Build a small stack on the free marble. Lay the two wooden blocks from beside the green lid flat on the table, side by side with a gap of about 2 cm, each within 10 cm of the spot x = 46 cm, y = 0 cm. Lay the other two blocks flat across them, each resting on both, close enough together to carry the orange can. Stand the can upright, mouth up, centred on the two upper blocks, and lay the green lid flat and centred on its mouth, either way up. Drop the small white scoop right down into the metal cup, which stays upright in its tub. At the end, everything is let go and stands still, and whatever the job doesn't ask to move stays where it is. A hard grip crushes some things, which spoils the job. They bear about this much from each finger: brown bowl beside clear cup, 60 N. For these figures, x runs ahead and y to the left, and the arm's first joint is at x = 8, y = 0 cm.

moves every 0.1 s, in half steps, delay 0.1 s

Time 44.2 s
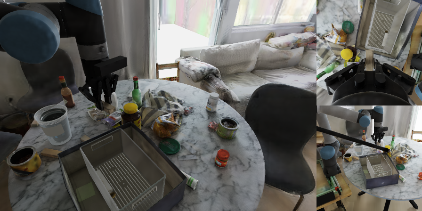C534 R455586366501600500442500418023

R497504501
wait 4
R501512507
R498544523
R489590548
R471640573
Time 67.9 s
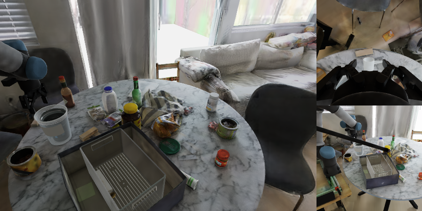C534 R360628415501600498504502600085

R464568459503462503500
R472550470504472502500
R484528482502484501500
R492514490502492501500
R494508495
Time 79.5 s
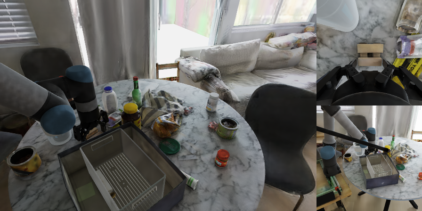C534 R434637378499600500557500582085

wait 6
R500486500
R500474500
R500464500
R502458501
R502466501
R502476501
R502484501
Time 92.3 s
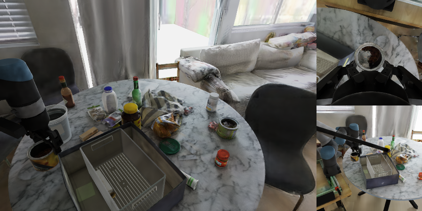C534 R407622349500600500408500539080

R516458499
R513468500
R509478500
R506486501
R505490503
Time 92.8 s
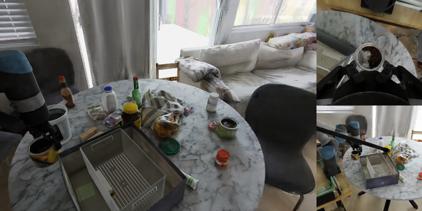C534 R408616349500600500408500539080

R504492502
R504494502
R502496501
hold
hold
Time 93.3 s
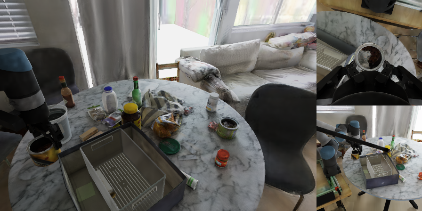C534 R409615349500600500408500539080

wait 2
R503502503500502500490
R510498511500508500490
R522496523500518500490
R537492539500530500490
R552492555500542500490
R566494572500552500490
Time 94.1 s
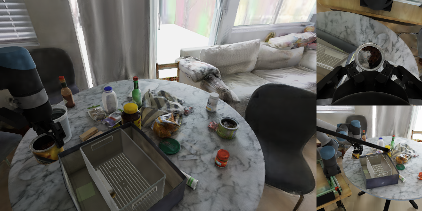C534 R411614351500600500411500545080

R576500588500562500490
R581508601500568500490
R583518611499570502490
R581526616500572500490
R576536616500570500490
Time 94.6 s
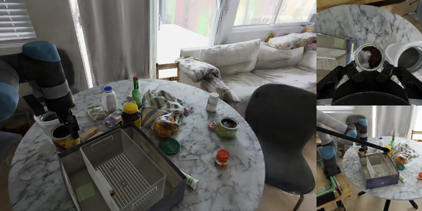C534 R423614364500600500429500571080

R569542613500564500490
R559544602500558500490
R546542587500548500490
R532534565500536500490
R519524544500522500490
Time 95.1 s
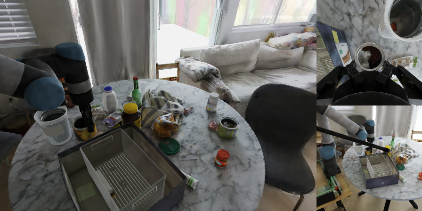C534 R433620380500600500455500590080

R510516527500512500490
R504510515
R501506507
R500504504
R498504504
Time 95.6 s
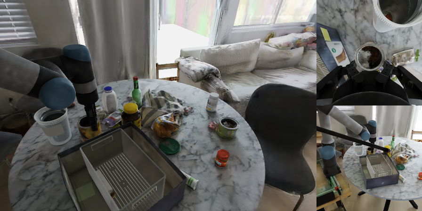C534 R435622384500600500462500593080

R499502502
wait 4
R500506500
R500512500
R500516500
R498520499
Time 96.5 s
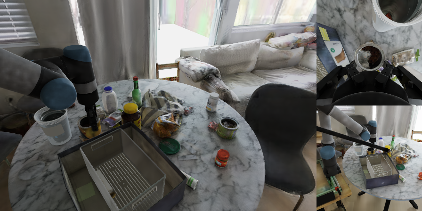C534 R435622384500600500462500593080

R496518498
R497514497
R497510497499500502514
R495508496499500502505
R495506496499500502505
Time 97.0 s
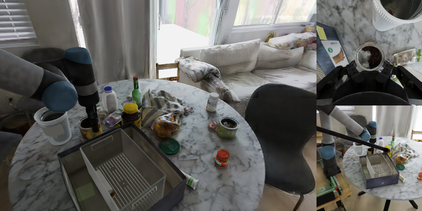C534 R435624384500600501462500593080

R495504496499500502505
R497504497499500502505
R497502497
hold
hold
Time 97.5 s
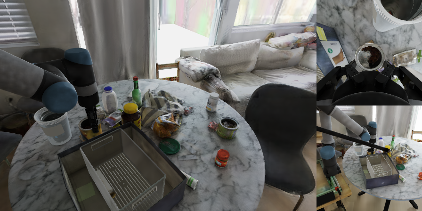C534 R435625384500600500462500593085

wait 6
R509496504
R516494508
R522492510
R525492512
R520482509
R515472507
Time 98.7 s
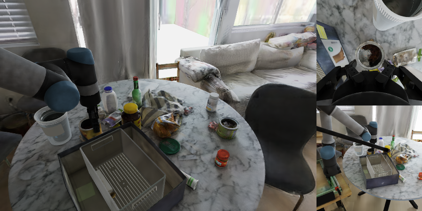C534 R436624384499600500462500593085

R511462505
R507454503
R505450503
R505460504
R503470503
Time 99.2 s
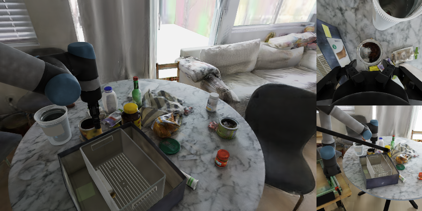C534 R437620385499600500462500593085

R503480503
R503488503
R503492503
R503494503
R503494503
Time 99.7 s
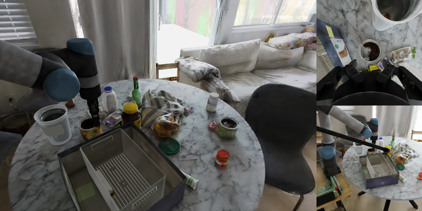C534 R437617385499600500462500593085

R504496502
hold
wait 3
R513492501500506500500
R547470504500524500500
R595434504500548500500
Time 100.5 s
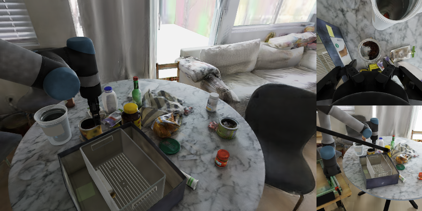C534 R438616385500600500463500593085

R643398500500574500500
R683364489500596500500
R705342475500610500500
R662374473499588502500
R655372463499586502500
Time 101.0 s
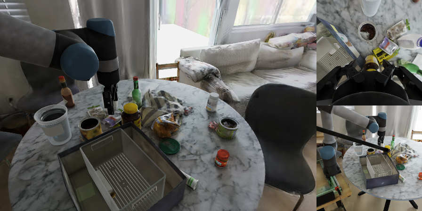C534 R459600385500600501500499600085

R634386458499578502500
R608404461499564502500
R575434471499546502500
R547462480499528502500
R526482488499516502500
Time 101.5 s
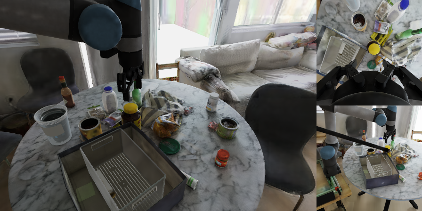C534 R478583380500600501536499593085

R514494493499508502500
R506500496
R503504497
R503506499
R501504498
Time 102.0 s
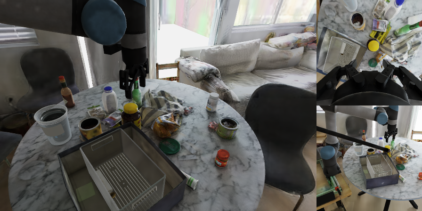C534 R480581379500600500541500591085

hold
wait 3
R511514501501506498500
R546552497501520498500
R591608489500542500500
R635670474500564500500
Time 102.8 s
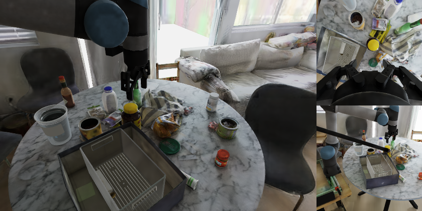C534 R482584379500600500544500590085

R665726457500584500500
R635692461500570500500
R634714447500578500500
R621720439500578500500
R590676449500562500500
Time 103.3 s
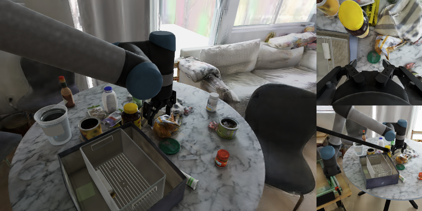C534 R503611374500600500573500569085

R578672445500558500500
R556636455500546500500
R537598468500532500500
R521562479499520502500
R509536489499512502500
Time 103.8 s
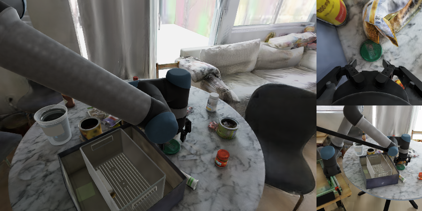C534 R515634367500600500589500546085

R503518493499506502500
R502510496
R503504499
hold
hold
